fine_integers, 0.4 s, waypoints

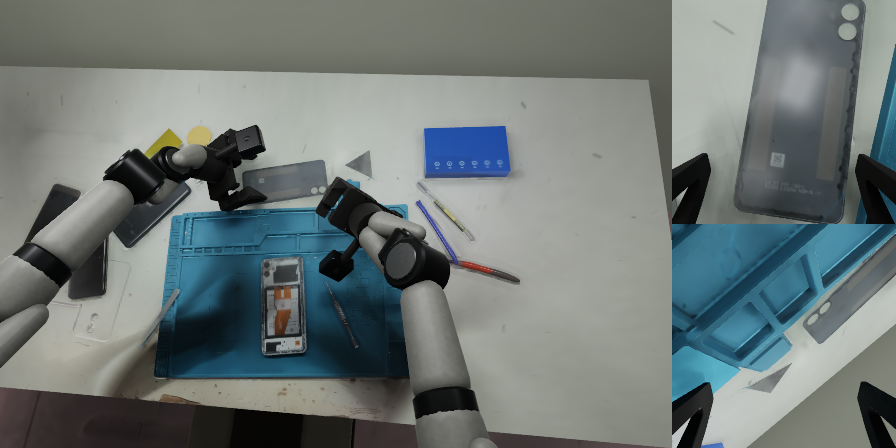R 537 -237 58, 57 36 -74, 24 79 57, 90. L 591 -51 30, 19 -51 -84, -94 -35 0, 88. Camera 277 -301 760, 30 12 -95, 9 -99 -9
53700,-23723,5845,5499,24732,6934,9000,59093,-5087,3007,22518,-15614,6617,8826

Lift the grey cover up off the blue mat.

53699,-23739,5855,5490,24733,6939,8964,58874,-5900,1550,22608,-15830,6437,9000
